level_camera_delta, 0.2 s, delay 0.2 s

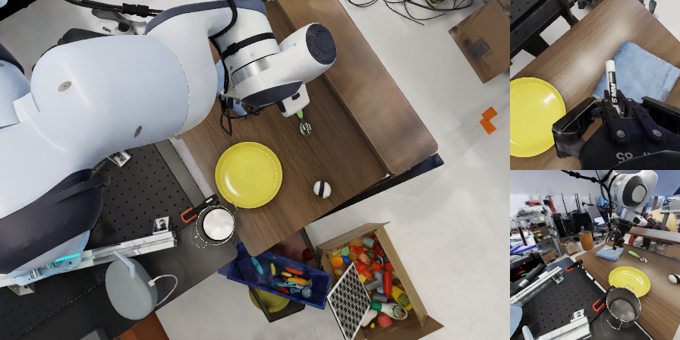R -27 808 307, -40 91 9, 19 -2 98, 16. Camera 906, 0 99 14, 100 0 0

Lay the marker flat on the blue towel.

R494528561501503515484
